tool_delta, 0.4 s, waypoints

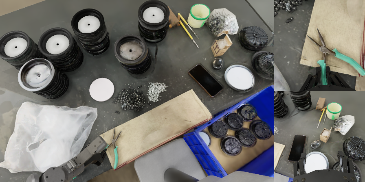R 508 516 330, -59 58 56, 69 0 72, 72. L -146 762 7, 43 82 37, 66 -1 -75, 13. Camera 790, -1 95 32, 100 1 0

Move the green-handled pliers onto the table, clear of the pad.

L486503467531501457487
